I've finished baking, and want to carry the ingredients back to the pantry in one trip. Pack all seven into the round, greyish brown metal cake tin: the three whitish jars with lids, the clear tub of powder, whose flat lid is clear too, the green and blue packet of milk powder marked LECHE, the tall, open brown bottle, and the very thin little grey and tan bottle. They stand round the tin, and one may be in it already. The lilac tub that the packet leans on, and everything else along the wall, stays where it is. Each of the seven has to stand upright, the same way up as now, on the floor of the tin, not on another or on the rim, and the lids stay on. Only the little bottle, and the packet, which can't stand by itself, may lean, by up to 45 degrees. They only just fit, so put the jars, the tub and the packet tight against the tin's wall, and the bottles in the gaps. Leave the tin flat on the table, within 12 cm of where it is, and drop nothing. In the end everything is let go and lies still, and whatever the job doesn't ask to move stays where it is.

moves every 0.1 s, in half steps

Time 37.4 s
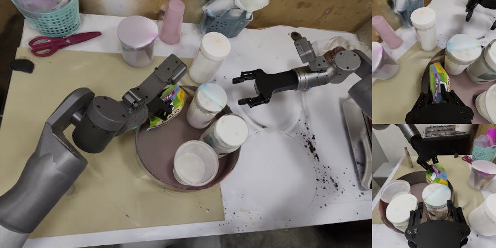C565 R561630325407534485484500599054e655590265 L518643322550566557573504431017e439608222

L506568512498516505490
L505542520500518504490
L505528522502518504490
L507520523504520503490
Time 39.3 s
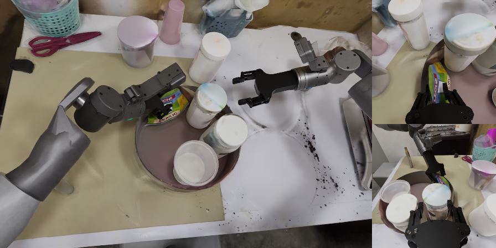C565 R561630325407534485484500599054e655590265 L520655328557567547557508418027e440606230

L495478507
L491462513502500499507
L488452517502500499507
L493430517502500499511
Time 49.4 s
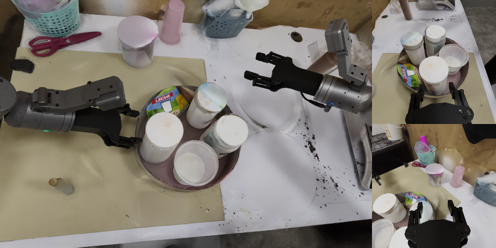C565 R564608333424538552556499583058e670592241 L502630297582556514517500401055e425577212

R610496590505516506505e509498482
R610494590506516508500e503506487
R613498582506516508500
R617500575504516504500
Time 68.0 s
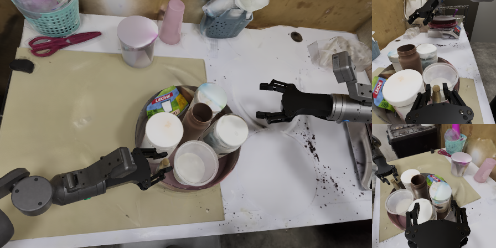C565 R568617313413543523526501597071e673593233 L520638281592522533534499406027e424574205

L497444504501502502500
L497434508501506502500
L489450535501518502500
L481472559502528504500
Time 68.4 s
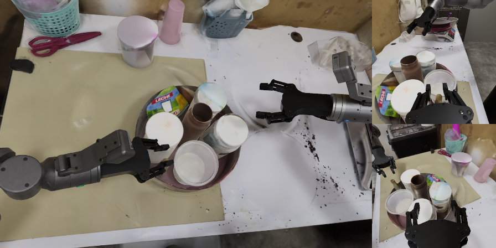C565 R568617313413543523526501597071e673593233 L519629282594524526527498404027e424570205

L463478595503528505500
L452476609501530506500
L442472599502510508500e523566562
L441468579503492510500e509518527
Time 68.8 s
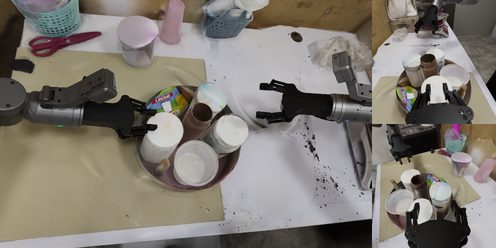C565 R568617313413543523526501597071e673593233 L511626300595529509510499400027e428588218

L448476526498472510500
L460480496498458510500
L468494463496458511500
L476498456497462508500
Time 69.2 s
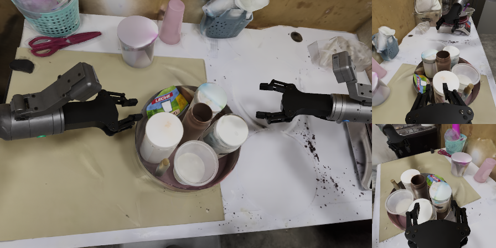C565 R568617313413543523526501597071e673593233 L501620303586535537539500408027e424570206

L486504460496472504500
L493504468495482503500
L498504483496492502500
L498504492
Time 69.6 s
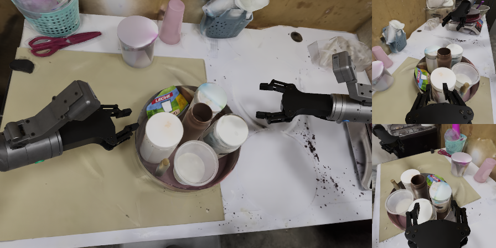C565 R568617313413543523526501597071e673593233 L499621298581537546549499413027e425556200

hold
hold
hold
hold
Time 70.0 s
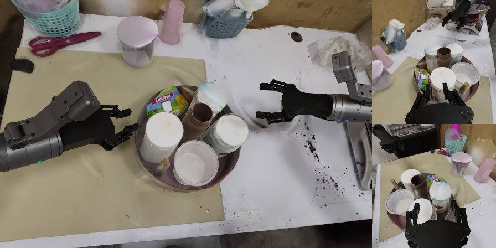C565 R568617313413543523526501597071e673593233 L499621298581537546549499413027e425556200

hold
hold
hold
hold
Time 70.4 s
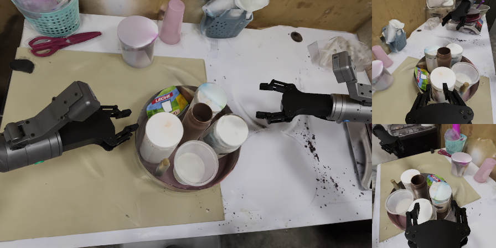C565 R568617313413543523526501597071e673593233 L499621298581537546549499413027e425556200

hold
hold
hold
hold
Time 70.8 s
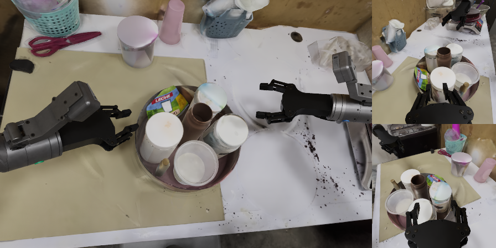C565 R568617313413543523526501597071e673593233 L499621298581537546549499413027e425556200

done
